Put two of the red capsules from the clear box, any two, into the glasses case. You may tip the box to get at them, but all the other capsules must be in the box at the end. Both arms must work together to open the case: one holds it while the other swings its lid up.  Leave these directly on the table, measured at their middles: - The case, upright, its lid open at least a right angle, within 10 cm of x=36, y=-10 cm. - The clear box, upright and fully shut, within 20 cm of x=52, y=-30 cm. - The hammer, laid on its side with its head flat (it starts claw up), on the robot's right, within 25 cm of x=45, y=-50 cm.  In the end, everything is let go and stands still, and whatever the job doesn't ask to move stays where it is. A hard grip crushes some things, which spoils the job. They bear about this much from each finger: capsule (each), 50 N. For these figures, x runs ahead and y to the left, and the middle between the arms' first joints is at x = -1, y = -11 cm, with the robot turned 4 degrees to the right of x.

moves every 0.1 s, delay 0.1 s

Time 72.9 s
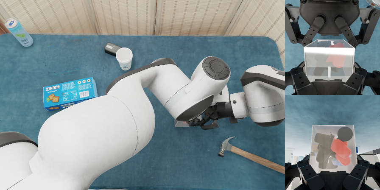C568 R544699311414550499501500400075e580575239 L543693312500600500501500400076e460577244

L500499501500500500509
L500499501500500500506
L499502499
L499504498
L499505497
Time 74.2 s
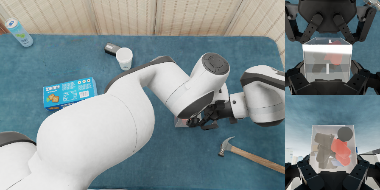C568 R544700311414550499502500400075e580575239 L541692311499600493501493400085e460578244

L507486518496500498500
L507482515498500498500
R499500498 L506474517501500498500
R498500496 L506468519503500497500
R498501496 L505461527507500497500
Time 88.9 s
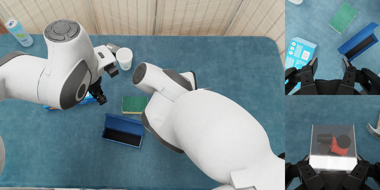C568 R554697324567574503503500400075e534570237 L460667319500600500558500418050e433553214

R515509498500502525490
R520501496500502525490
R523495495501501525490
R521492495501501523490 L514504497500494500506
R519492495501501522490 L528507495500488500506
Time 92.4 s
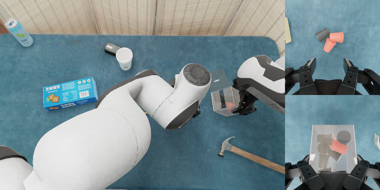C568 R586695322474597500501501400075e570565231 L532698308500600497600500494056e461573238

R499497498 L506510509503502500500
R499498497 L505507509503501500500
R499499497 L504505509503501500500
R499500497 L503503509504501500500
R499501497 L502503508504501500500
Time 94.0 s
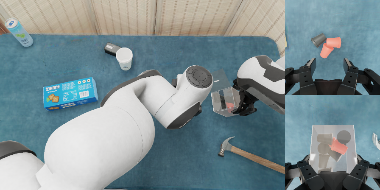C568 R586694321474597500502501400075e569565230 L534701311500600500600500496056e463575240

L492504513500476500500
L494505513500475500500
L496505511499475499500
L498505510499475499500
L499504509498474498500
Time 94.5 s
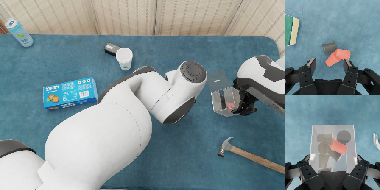C568 R586694322474597501501501400075e569565230 L529702316498600502597502526056e463576241

L502503505498481498500
L502503504498483498500
L502502503498484498500
L502502503498483498500
L501502504498483497500
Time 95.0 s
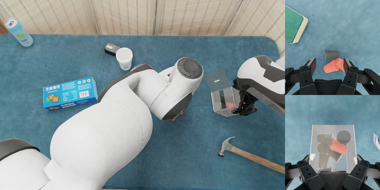C568 R586694322475597501501501400075e569565230 L527703320497600502587501548056e464578242

L501502504498483497500
L501502504498483498500
L502502503498486498500
L504501500498491498500
L505501497497495498500
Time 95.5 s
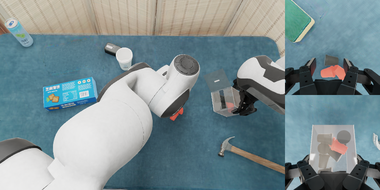C568 R586694322475597501501501400075e569565230 L526704322497600502577501564056e465579242

L505500496497497498500
L505499496497498498500
L505499496497498498500
L504499496498499498500
L502499497
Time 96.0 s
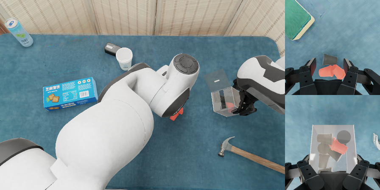C568 R586694322475597501501501400075e569565230 L527704322499600501575500567056e466579242

L500500498
hold
hold
hold
hold
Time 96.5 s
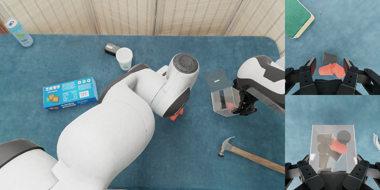C568 R586694322475597501501501400075e569565230 L527704322500600500575500566056e466579242

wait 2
L500507500
L500515502
L500520502
L501523503
L502523504
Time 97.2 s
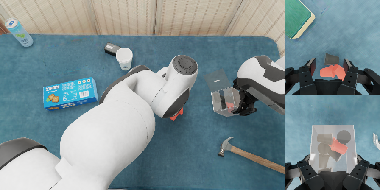C568 R586694322475597501501501400075e569565230 L526707321499600499575502566056e467581243

L503521505
L503514506
L503508506
L504503506
L504500505
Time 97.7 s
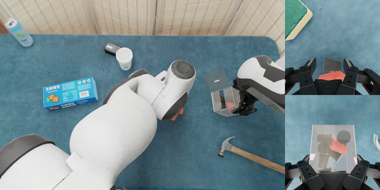C568 R586694322475597501501501400075e569565230 L526713321498600498575502566056e468584245

L503500505502500499460
L503501504501500499460
L502501503501500499460
L501502502501500499460
L500503501501500500465
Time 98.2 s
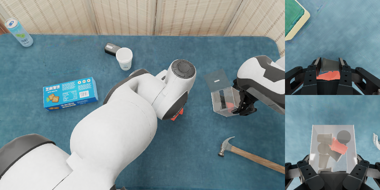C568 R586694322475597501501501400075e569565230 L527713322499600500575501566035e468584245

L500502500500500500465
L499502500500500500465
L499502500
L499502500
L499502500
L499502500
L500479499
L500457498501502499490
L506448497503509496490
L510443495506515494490
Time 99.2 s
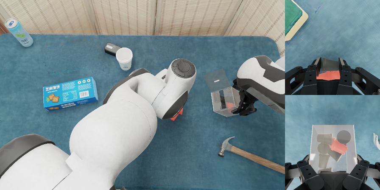C568 R586694322475597501501501400075e569565231 L528710323501600501576499565035e468583244

L512450491507519492490
L513461487507520491490
L512470485507521490490
L511474486507521490490
L510474487507522490490
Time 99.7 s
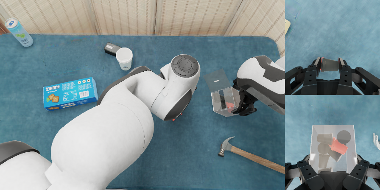C568 R586694322475597501501501400075e569565231 L536698325513599511589484543035e464577241

L510472487508522491490
L511470487508522491490
L512469487508522491490
L512469487508522491490
L512470487508522491490
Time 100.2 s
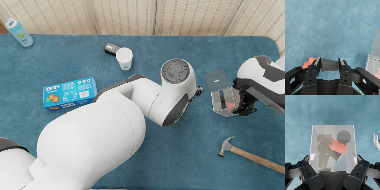C568 R586694322475597501501501400075e569565231 L543692326529594516594469514035e460575242

L511471487508522491490
L512472487509522491490
L512472488509523491490
L514473488509523491490
L516476489509523491490
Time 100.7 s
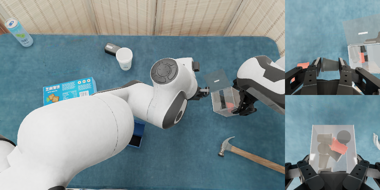C568 R586694322474597501501501400075e569565231 L549685325545588516589457483035e453574245

L518479490509523490490
L522485490509523490490
L527490491508523490490
L531496492508522490490
L534498494507520490490
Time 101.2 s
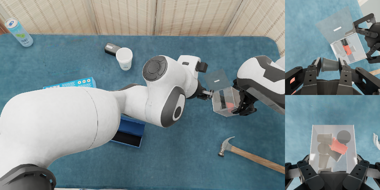C568 R586694322474597501501501400075e569565231 L556680324559580512575452454035e445577251

L533499496506517491490
L530499497505514493490
L526497497504512494490
L522495497504511495490
L518494497504510496490
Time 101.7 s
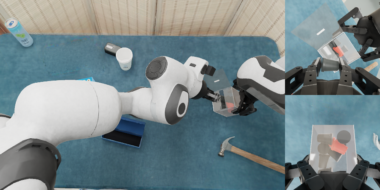C568 R586694322474597501501501400075e569565231 L565682324567574506561449440035e444585258

L516494496504510497490
L514494496504509497490
L514494495504509498490
L513493494503508498490
L510492494502507499490
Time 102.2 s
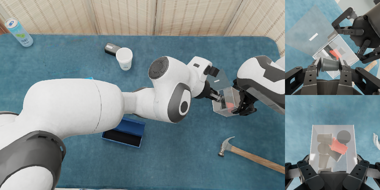C568 R586694322474597501501501400075e569565231 L569684324570571504555450434035e444590261

L508491494502506499490
L506491494501506500490
L505491493501505500490
L505491493501505500490
L504492494501504500490
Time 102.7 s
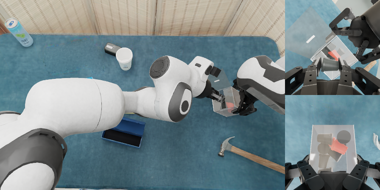C568 R586694322474597501501501400075e569565231 L570683324571571503553450432035e444591262

L502495496
L500499498
hold
hold
hold
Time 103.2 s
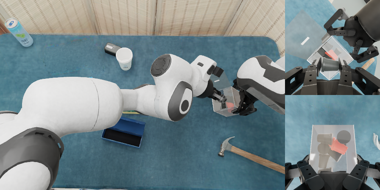C568 R586694322474597501501501400075e569565231 L571681323571571502551451429035e443591262

hold
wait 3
L506505500
L511510500
L516515500
L520519501
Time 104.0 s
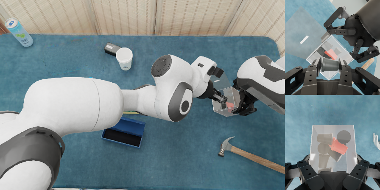C568 R586694322474597501501501400075e570565231 L572682322571570501551450430035e444592262

L522521503
L523521505
L518515506
R496498498 L512511507
R494496497 L507509509502499500514
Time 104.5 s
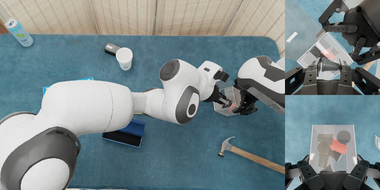C568 R588695322475597502500502400075e570565231 L578687321571570499550449430035e449597263

R493494496 L504508508502499501509
R493494496 L504507508502499501509
R492495496 L504508507502499501505
R494495496 L505507504
R499495496 L505503502
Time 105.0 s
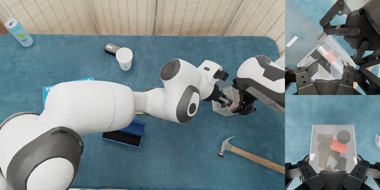C568 R586695323474597501501501400075e570566232 L578689323571571500551449431044e450598263

R500495496 L503501502
R500495496
R499497496
R499498496
R499499496
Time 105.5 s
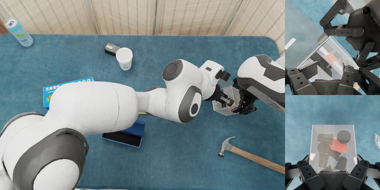C568 R586694323474597501501501400075e570565231 L579689323570571501551450430044e451599263

R499500496
R499501497 L488490500
R500501497 L477479501
R500502498 L467468500
R501502498 L467469498
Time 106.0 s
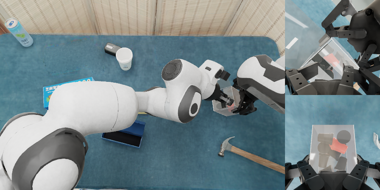C568 R586693322474597501501501400075e569565230 L579688324571570501551450430044e451598263

R501503498 L457468494500500506500
R502503499 L451470491500499512500
R503503499 L451474490499498514500
R504502500 L448481488498497519500
R503500503 L447490483497496524500
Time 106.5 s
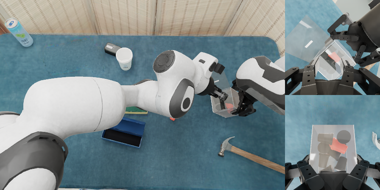C568 R585694321474597500501500400075e569565230 L569680325567574503555453431044e446588259

R501498505501499508490 L446505481497495527512
R499498506501499516490 L446514480498494529512
R498499507501499522490 L448521480498494528512
R499502510501500523490 L449526482498494526500
R500506513502500520490 L456522485498495521500
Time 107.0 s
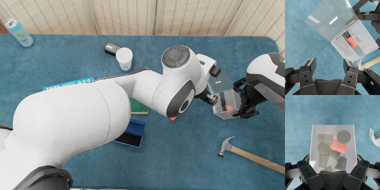C568 R585693318462592499502499400075e572565230 L555685321541591503571470436056e451578249

R497510515502500520490 L455523486498495520500
R493511515501500521490 L454524487498495521500
R492510515501500519490 L457519488498495519500
R493510516501500519490 L459518488498495518500
R494510515502500518490 L462516488498495517500
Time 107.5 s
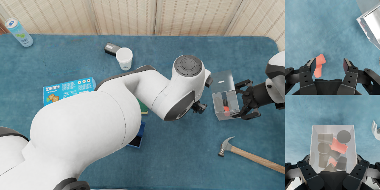C568 R583694318442581498501499400075e579570233 L543697318518598502580487441056e457578247

R495509515502500518490 L464515489498496516500
R496509514502500516490 L469513491498496514500
R495511514502501518490 L477508493498497509500
R493512514502501520490 L483503495499498506500
R493512514502501520490 L487499497499498504500
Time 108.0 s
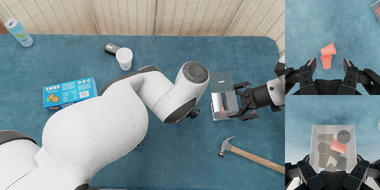C568 R580696318428569498502498400075e585576236 L535703315503600501583498444056e460579245

R496513514502501517490 L488497497499498503500
R497513514503501514490 L489496497499498503500
R497512514503501513490 L489496497499499503500
R497510514503501512490 L490496498
R498508513502501511490 L493495498
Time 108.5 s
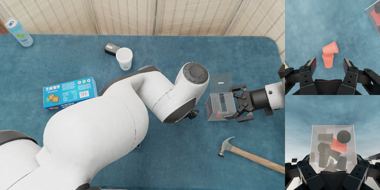C568 R578700318418557498502498400075e591583240 L533704315501600500583500445056e460579245

R499506513502501508490 L495494498
R501504513502501506490 L497494498
R501504512502501505490 L497495498
R501503512502501504490 L498498498
R501503511502501504490 L498500498
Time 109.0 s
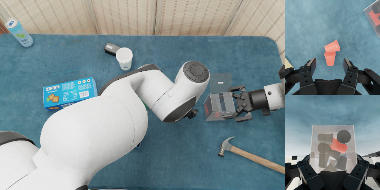C568 R577701319415553498502498400075e593586241 L532702315500600500583501445056e460578245

R501503511502501504490 L498502498
R501503509502501504490 L499502499
R502503506501501503490
R501502503
R501501502
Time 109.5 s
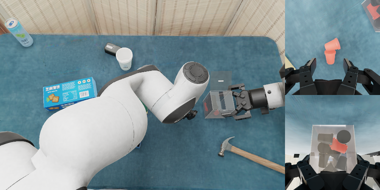C568 R577701321413550499501500400075e595589241 L532702314499600500583501445056e460577244

hold
hold
hold
hold
hold
hold
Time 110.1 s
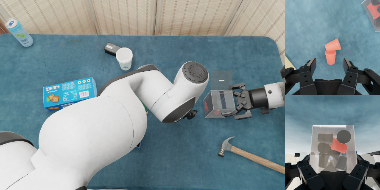C568 R578701322413549499501500400075e596590242 L532702315499600500583501445056e460578245

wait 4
L501510499
L502520499
R500501498 L502525499
R500501498 L502529500
R501501497 L503530502
R501501497 L503529503
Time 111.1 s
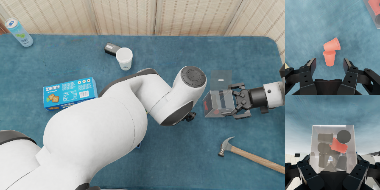C568 R577701322413550499501500400075e595590242 L532707313500600500583500444056e460579246

R501501497 L503522504
R501501497 L504515505
R500501497 L504509505
R501501497 L504506506
R501501497 L504505506501499500460
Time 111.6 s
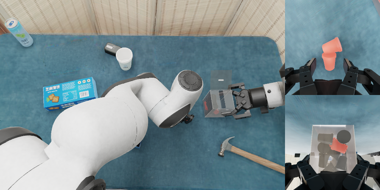C568 R577701322413550499501500400075e595590242 L531712313500600499583499444056e461581247

R501501497 L504505506501499500460
R501501497 L504505505501499500460
R500501498 L505505504500500501460
R500501498 L505505503500500500474
L503505501499500500474
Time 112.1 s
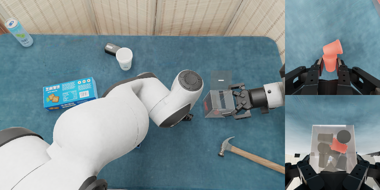C568 R577701322413550500501500400075e595589242 L532712314500600501583500445026e462582247

L501504500499500501474
L499504499
L499504498
L498504498
L498504498
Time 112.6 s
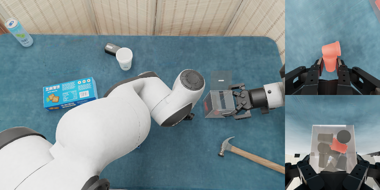C568 R577701322413550499501500400075e595589242 L533712315500600501583500445026e462582247

L496482497
L494459496499499500490
L483440492499494500490
L471424487499490500490
L471436484498491500490
L458439476497489499490
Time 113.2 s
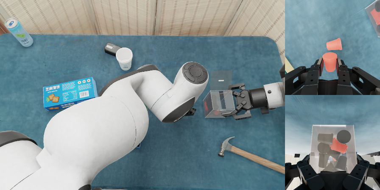C568 R577701322413550499501500400075e595589242 L531701317499600503586502449026e460577244

L449445470497486499490
L442458467497487499490
L438468465497489499490
L438477464497491498490
L453484469497493498490
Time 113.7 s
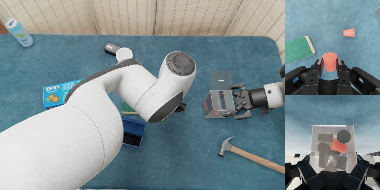C568 R577701322413550499501500400075e595589242 L517686313498600502592503461026e451565234

L455488470498495497490
L455491471498496497490
L450492471499496497490
L459492474499497497490
L456490474499497497490
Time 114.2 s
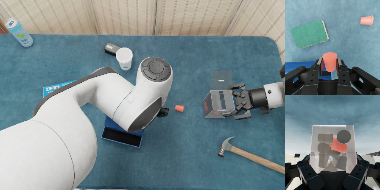C568 R577701322413550499501500400075e595589242 L502685307497600501595503468026e445559226

L454490472499497496490
L449490471499497496490
L458491474500498496490
L456492473500497497490
L455494472500497497490
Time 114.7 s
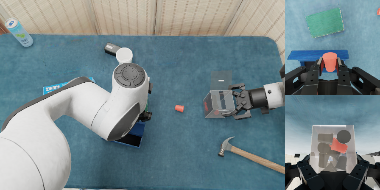C568 R577701321413550499501500400075e595589242 L488685303497600500596503472026e440555220

L451496471500496497490
L455508473500497496490
L461518475500497496490
L470524476500498496490
L480518479500499497490
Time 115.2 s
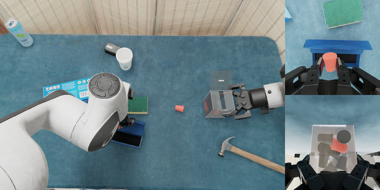C568 R577701321413550499501500400075e595589242 L475689298497600501597503476026e437553215

L488517484499499497490
L493517489
L494518491
L494519492
L493517492
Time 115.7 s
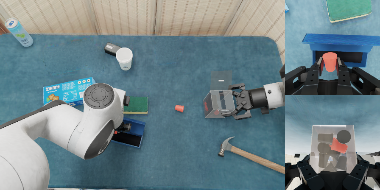C568 R577701321413550499501500400075e595589242 L473695296498600501597502476026e437554217

L493514492
L492512493
L492510493
L492510493
L492508493
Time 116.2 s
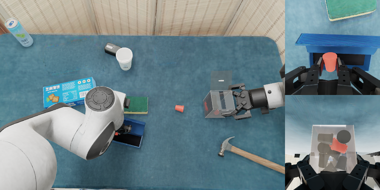C568 R577701321413550499501500400075e595589242 L473700295499600500597501477026e438556221

L493505493
L492502493
L492501493
L492500494
L492500494
L493500494
